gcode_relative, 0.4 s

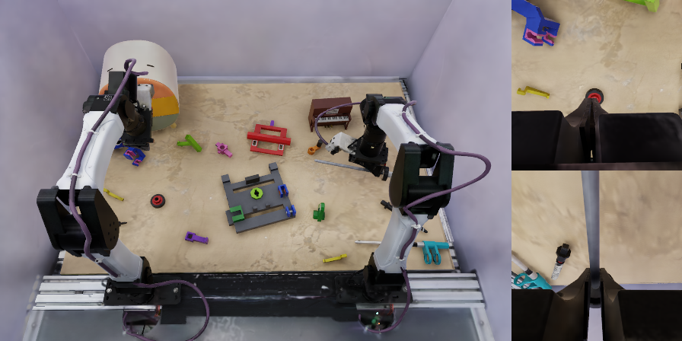R 326 -351 83, -13 -4 -99, 95 -29 -11, 9. L 357 307 183, 41 1 -91, 0 -100 -1, 0. Camera -162 13 966, 49 -1 -87, -1 -100 0

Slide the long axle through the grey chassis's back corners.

T1 G91 G1 X26.9 Y42.6 Z-27.5 A0.6 B-0.4 C10.5 S0.0
